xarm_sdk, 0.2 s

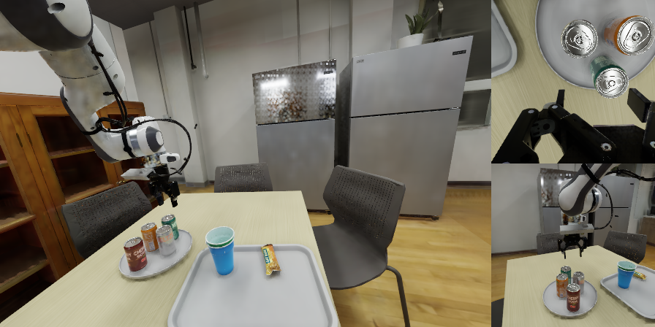R 631 223 179, 2 -5 -100, 15 99 -4, 75. Camera 87 -302 482, 92 30 -24, 29 -95 -10
arm.set_servo_cartesian([631.5, 223.2, 178.9, -177.5, 1.7, 171.2])
arm.set_gripper_position(737)

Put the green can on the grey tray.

arm.set_servo_cartesian([642.4, 243.7, 171.9, -179.0, 0.0, 172.2])
arm.set_gripper_position(741)
